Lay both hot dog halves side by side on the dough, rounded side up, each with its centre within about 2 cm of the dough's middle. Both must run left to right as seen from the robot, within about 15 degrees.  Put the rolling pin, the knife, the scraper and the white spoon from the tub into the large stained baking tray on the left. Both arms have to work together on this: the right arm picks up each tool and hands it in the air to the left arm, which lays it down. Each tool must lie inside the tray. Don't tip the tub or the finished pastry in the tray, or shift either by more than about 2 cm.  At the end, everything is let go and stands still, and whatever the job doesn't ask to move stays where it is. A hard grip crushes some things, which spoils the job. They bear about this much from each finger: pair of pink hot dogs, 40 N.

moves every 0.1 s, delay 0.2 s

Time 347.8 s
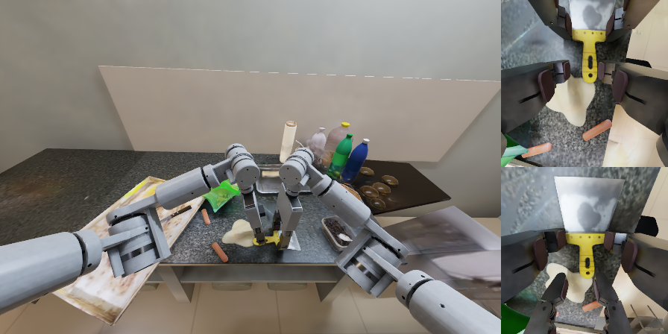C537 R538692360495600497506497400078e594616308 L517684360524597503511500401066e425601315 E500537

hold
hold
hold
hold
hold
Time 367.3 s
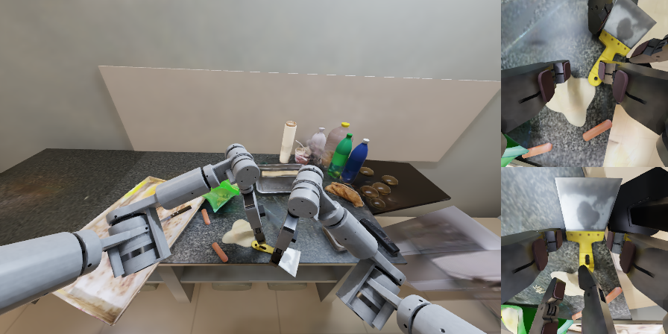C537 R535689343494600505455502411100e592630297 L517684360524597503510500401071e425601315 E500537

hold
hold
hold
L500500500500500500506
hold
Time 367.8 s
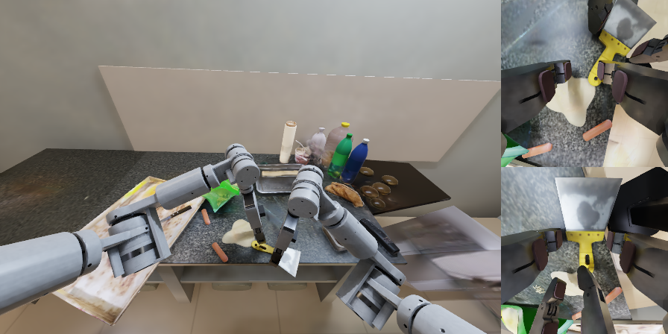C537 R535689343494600505455502411100e592630297 L517684360524597503510500401071e425601315 E500537

hold
L500500500500500500505
hold
hold
hold
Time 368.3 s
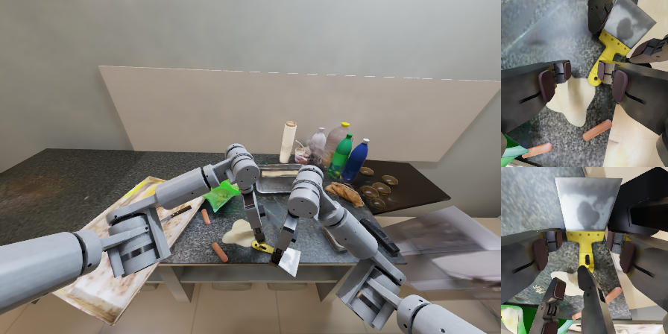C537 R535689343494600505455502411100e592630297 L517684360524597503510500401068e425601315 E500537

hold
L500500500500500500505
hold
hold
L500501500500500500505
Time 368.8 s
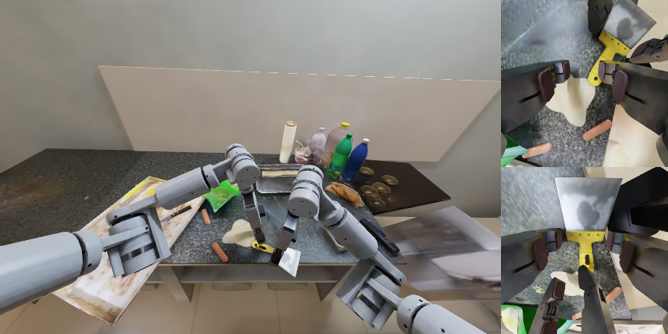C537 R535689343494600505455502411101e592630297 L517684360524597503510500401067e425601315 E500537

hold
hold
hold
hold
hold
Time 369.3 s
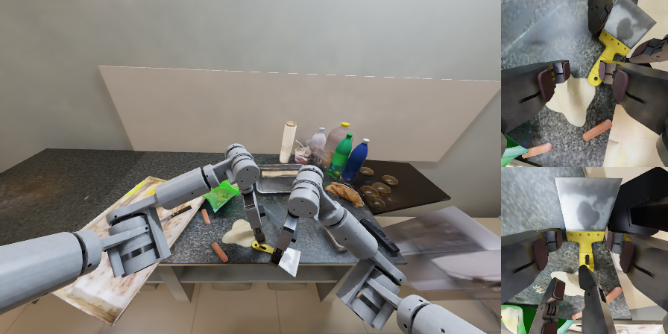C537 R535689343494600505455502411101e592630297 L517684360524597503510500401066e425601315 E500537

hold
hold
L500500500500500500505
hold
hold
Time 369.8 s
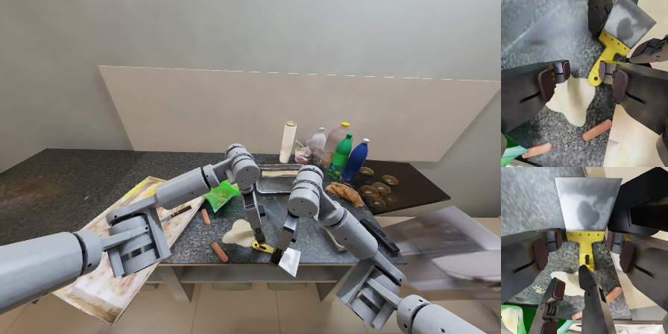C537 R535689343494600505455502411101e592630297 L517684360524597503510500401069e425601315 E500537

L500500500500500500506
hold
hold
hold
hold
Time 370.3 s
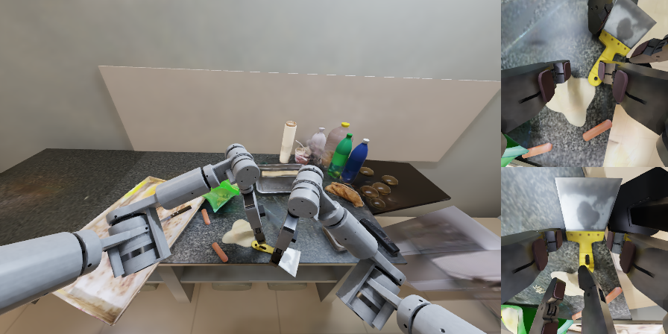C537 R535689343494600505455502411101e592630297 L517684360524597503510500401071e425601315 E500537

hold
R500503500
R500506500
R500506499 L500501500500500500506
R500506499
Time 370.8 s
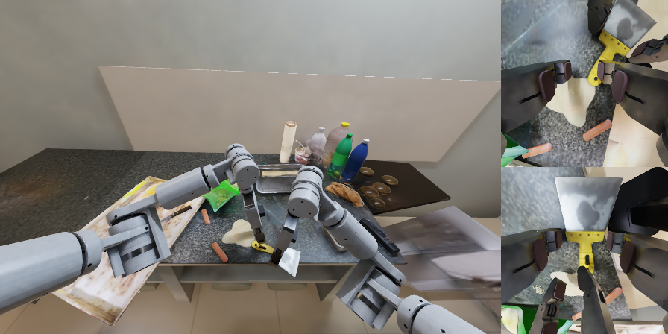C537 R535690343494600505455502411101e593630297 L517684360524597503510500401072e425601315 E500537

R500505500e509497504
R501504500e511495506 L500500500500500500505
R502502501
hold
hold
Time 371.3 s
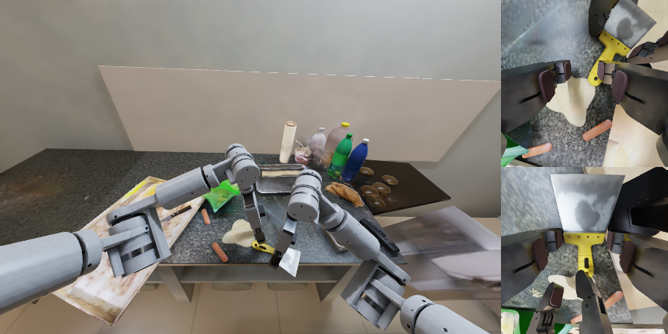C537 R535693342494600505455502411101e595630297 L517684360524597503510500401070e425601315 E500537

hold
hold
hold
hold
L500500500500500500506
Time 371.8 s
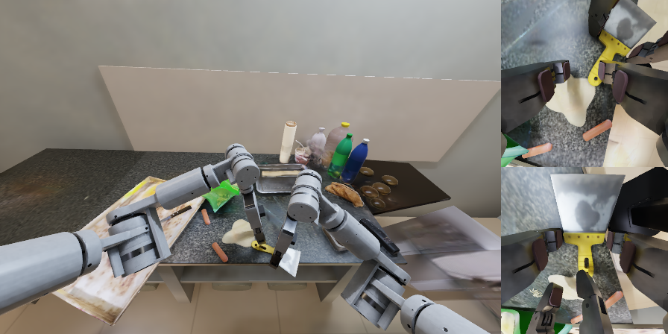C537 R535693342494600505455502411101e595630297 L517684360524597503510500401066e425601315 E500537

hold
hold
hold
hold
hold
